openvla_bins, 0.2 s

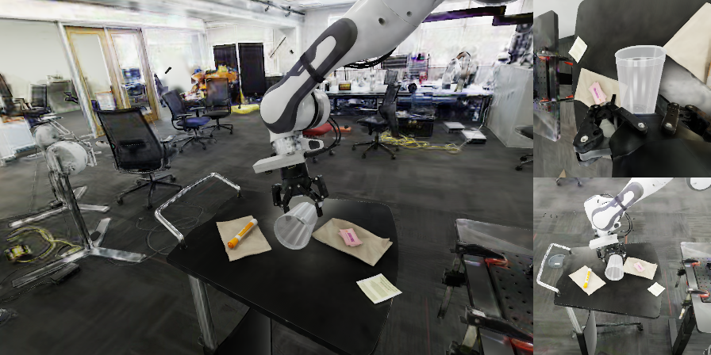R 101 109 730, 22 98 1, -84 18 52, 84. Camera 443, -5 -91 -42

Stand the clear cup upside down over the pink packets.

129 129 129 110 131 136 255
